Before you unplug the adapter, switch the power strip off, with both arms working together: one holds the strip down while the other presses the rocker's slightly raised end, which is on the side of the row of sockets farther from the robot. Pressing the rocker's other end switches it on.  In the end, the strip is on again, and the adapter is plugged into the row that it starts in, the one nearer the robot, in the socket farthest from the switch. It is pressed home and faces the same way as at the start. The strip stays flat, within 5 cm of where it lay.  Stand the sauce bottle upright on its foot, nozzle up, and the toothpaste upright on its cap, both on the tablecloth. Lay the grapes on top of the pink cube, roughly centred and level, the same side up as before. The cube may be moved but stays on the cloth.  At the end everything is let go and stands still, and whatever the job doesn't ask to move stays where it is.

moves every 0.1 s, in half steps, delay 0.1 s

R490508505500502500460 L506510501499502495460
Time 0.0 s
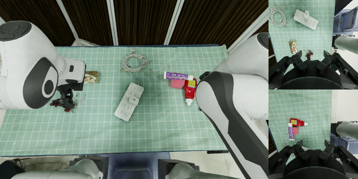C567 R574639304498600500496500400085e572553186 L450638306502600499500499400085e447553189

R478516513500504500460 L512518503498504492460
R459532524500506500460 L525538508496508484460
R451540531500508500460 L532548513496510479460
R463530522500506500460 L524538510497508482460
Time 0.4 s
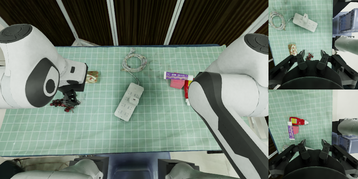C567 R567644308498600500492500400052e572551190 L454644307511599495495496400054e446552192

R465528523500506500460 L521534508499508483460
R458528526500508500460 L528534508498510480460
R444542534498510499468 L534548509495510478464
R444544534498510499478 L531552514496510479473
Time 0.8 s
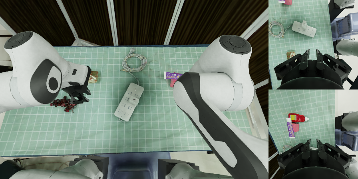C567 R558651313499600500486500401013e571548199 L459653308524597492488495401018e443549200

R449538534500508500487 L532544513497510477482
R448536532500508500500 L530542512497508477491
R445540532500510500500 L531546510495510478500
R447540533500510500500 L532546513496510479500
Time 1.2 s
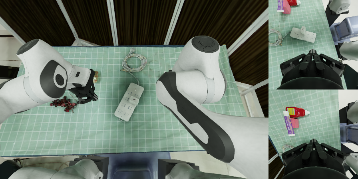C567 R548659319499600500480500402001e569546213 L466662310538592487480494402002e441546213

R449540534500508500500 L531546514496510479500
R447538533500508500499 L531544514497510477499
R449540534501510498499 L532546513496510476499
R448540532501510498499 L531546514495510478499
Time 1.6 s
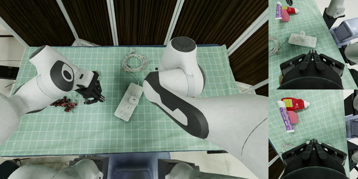C567 R537667326499600500474500404001e567545226 L472671311550584481471495404002e443545228

R448540532500508500499 L530544512496510479499
R449540534500508500499 L532542513496510479499
R449540534500510500499 L530544512496510476499
R449542534499510497499 L528542512496510479499
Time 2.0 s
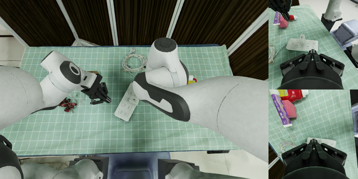C567 R526675332499600500467500406001e565547240 L479680313561575474463497407002e448547245

R447540533498508499499 L525538513497508482499
R451536534500508500499 L524530510496506484499
R470522522 L516520508497504489499
R479518515501504498499 L508516507500504493499
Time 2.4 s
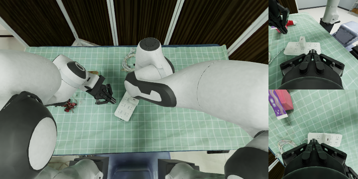C567 R517682337499600500462499407001e563551252 L483688314567567469459499409002e452551257

R477516514501506498499 L506506506
R471522517 L507508504499502495499
R479522515500504500499 L505510503
R487514513 L505508503498500496499
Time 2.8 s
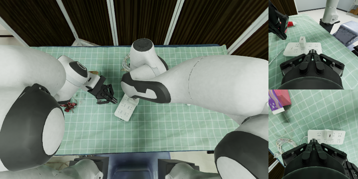C567 R513686340499600500459500409001e562554257 L484689315568565467457500410002e453553261

R490508508 L502504504
R491508506
R491508506500502500499
R489510510
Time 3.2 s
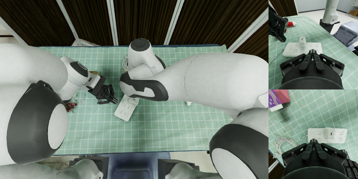C567 R511687341499600500459500409001e561555260 L485689315569565467457500410002e453554262

R488510509501502498499
R490510508
R495506504
R498502503
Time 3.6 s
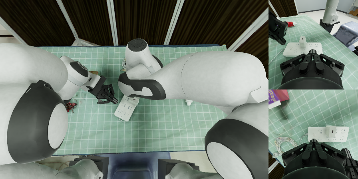C567 R509688342500600501458500409001e560556261 L485690315569565467457500410002e453554263

hold
hold
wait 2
L524510487
L550522476
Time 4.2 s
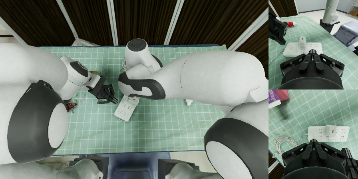C567 R509688342500600501458501409001e560556262 L486690315569564467457500410002e454554263

L541522478
L536526482
L538526481
L542530477
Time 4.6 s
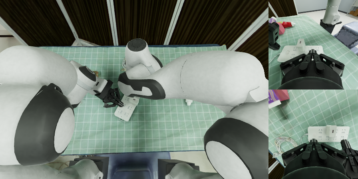C567 R509688342500600501458501409001e560557262 L495694310570564467457500410002e457555264

R498526499 L526530488
R494546499 L501520503
R491548499 L493516503
R495532501 L498514499
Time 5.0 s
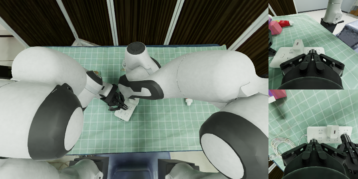C567 R508696342500600500458500409001e559559265 L498700308569564467457500410002e459557266

R498520503 L503506499
R499524502 L501506503
R497522501 L500504500
R499512502 L500508500
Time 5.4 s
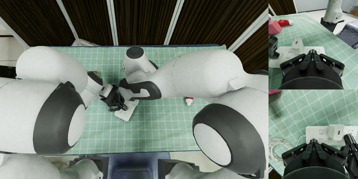C567 R508701342500600500458500409001e558561269 L498701308569564467457500410002e459558268

R499508502 L500508500
R500508500 L500508500
R500508500 L499510502
R500506500 L499514502
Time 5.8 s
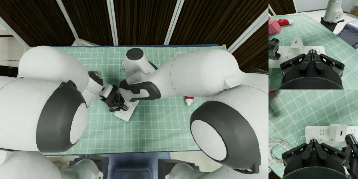C567 R508702342500600500458500409001e558562270 L498701308569564467457500410002e460558268

R500508500 L499514502
R499512502 L499514502
R499508502 L499514502
R499508502 L499514502
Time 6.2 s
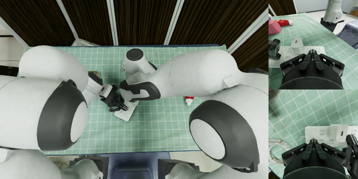C567 R507702342500600501458501409001e558562270 L498701308570563467457500410002e460558269

R499508502 L499514502
R499508502 L499514502
R499508502 L499514502
R499508502 L499514502
R499508502 L499514502
R499508502 L499514502
R499480502499498502540 L499514502
R499452502499498502540 L499516502
R501426491499500502540 L499516502
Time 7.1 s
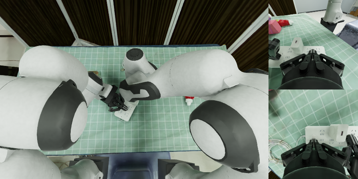C567 R507699343500600501458500409014e558561267 L498701308570563467457500410002e460558269

R502420478500500500540 L499516502
R500436469500500500532 L499516502
R500464453499500502522 L499518502
R502484436497500501513 L499518502
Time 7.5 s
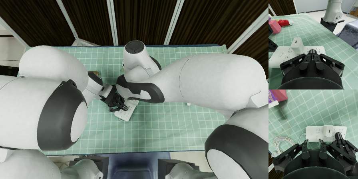C567 R507685338500600501458501409051e560554257 L498701308570563467457500410002e460558269

R501496421 L499518502
R499508429 L499518502
R499520441 L499518502
R502526459 L499518502
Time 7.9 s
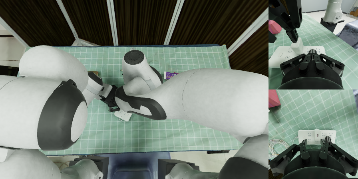C567 R507687323500600500458500409055e560551250 L498701308570563467457500410002e460558269

R500528484 L499518502
R498528499 L499518502
R499534502 L499518502
R500524500 L499518502
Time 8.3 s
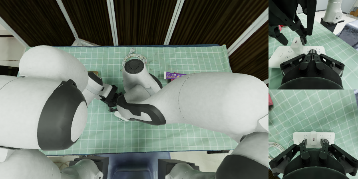C567 R507694321500600499458500409055e559552252 L498701308570563467457500410002e460558269

R500512500 L499518502
R500512500 L499518502
R500516500 L499518502
R502518501 L499518502
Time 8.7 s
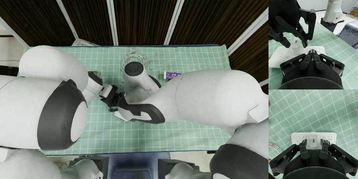C567 R507697321500600500458500409055e559553255 L498701308570563467457500410002e460558269

R499514502 L499518502
R499514502 L499518502
R499512502 L499518502
R500506500 L499518502
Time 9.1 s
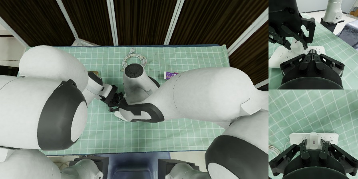C567 R507699321500600500458500409055e558554257 L498701308570563467457500410002e460558269

L499518502
L499518502
L499518502
L499518502
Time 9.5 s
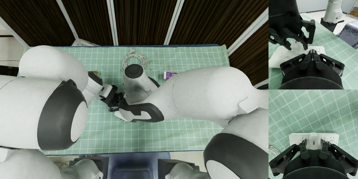C567 R507699321500600500458500409055e558555258 L498701308570563467457500410002e460558269

L499518502
L499518502
L499518502
L499518502
L499518502
L499518502
R500500500500500500460 L499518502
R500500500500500500460 L499518502
R500500500500500500460 L499518502
R500500500500500500460 L499518502
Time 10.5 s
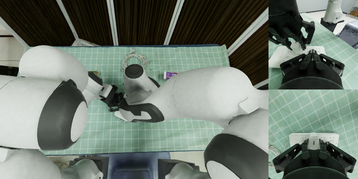C567 R507699321500600500458500409031e558554258 L498701308570563467457500410002e460558269

R500500500500500500469 L499518502
R500500500500500500473 L499518502
R500500500500500500473 L499518502
R500500500500500500473 L499518502
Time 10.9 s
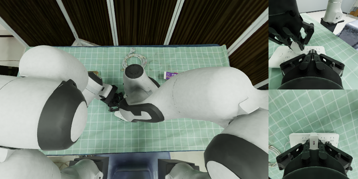C567 R507699321500600500458500409027e558554257 L498701308570563467457500410002e460558269

L500518500
L499518502
L499518502
L499518502
R500496500 L499518502
R500494500 L499518502
R500490500 L499518502
R500486500 L499518502
R500482500 L499518502
R497478501 L497518501
R497478501 L497518501
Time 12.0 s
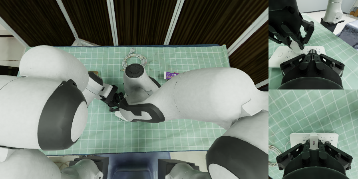C567 R507697321500600500458500409027e559554256 L499701308570563467457500410002e460558269

R498486499 L497518501
R500486500 L497518501
R500482500 L497518501
R498486499 L497518501
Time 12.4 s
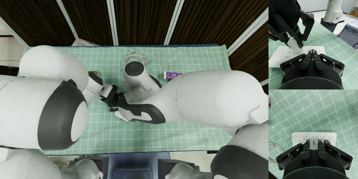C567 R507694321500600500458500409027e559552253 L499701308570563467457500410002e460558269

R498496499 L497518501
L497518501
L497518501
L497518501
L497518501
L497518501
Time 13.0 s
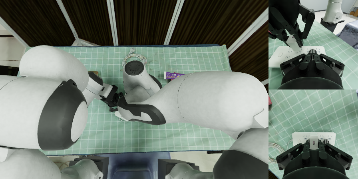C567 R507693321500600500458500409027e559552252 L499701308570563467457500410002e460558269

L497518501
L497518501
L497518501
L491490504503500507499
L485464505505500508499
R493496484 L463448515507500516499
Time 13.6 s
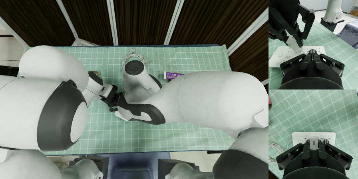C567 R507693321500600500458500409027e559552252 L497700310569565468457501410002e458557266

R487494471 L447446514507500519499
R483492459 L437462518510500522499
R479494450 L439472512512502523499
R475498441 L435476507512502526499
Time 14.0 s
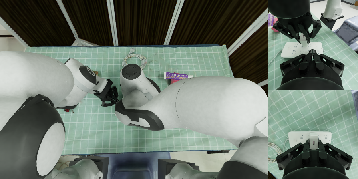C567 R503692314500600500458500409027e559551249 L486690314559576473457501410002e453551255

R476500443 L440482503509500524499
R481502454 L436488501509500524499
R483506462 L431492502510500525499
R488508467 L438492502510500522499
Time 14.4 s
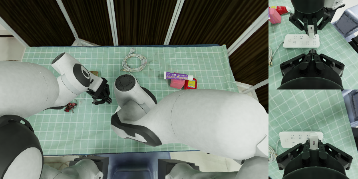C567 R499693304500600500458500409027e558550245 L473688316544587479456500410002e449548246

R493504481 L447490498509500520499
L452492501509500520499
R503498502 L457494502508500517499
L463494499506500513499
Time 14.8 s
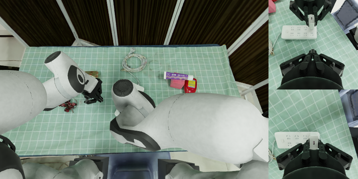C567 R498694302499600500458500409027e557550244 L462686316533593485456501410002e447546240

L475496499504500509499
L479496499505500508499
L484496500503500507499
L482498499503500507499
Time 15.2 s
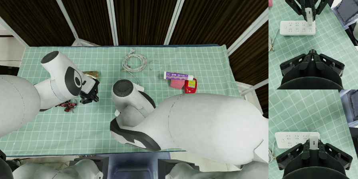C567 R498694301500600500458500409027e557549244 L458685316527595487456501410002e445546237

L484498500503500507499
L484496500503500507499
L485496498503500507499
L491498499
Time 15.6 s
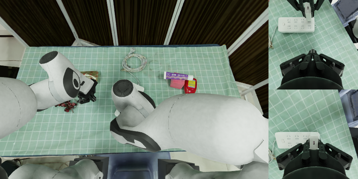C567 R498694301500600500458500409027e557549244 L455685317523597488455500411002e445546236

L496500500
hold
hold
hold
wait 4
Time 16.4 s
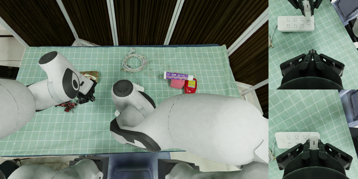C567 R498694301500600500458500409027e557550244 L454685317523597489456500410002e445545235

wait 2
R502502501
R503504502
R503512502
R499520502
R497516501
R497512501
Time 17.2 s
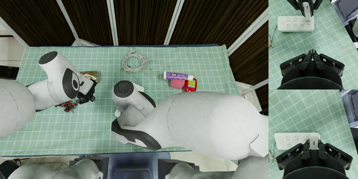C567 R499697301500600500458500409027e557550246 L454685317523597489456500410002e444545235

R499510502
R499516502
R497518501
R496514502
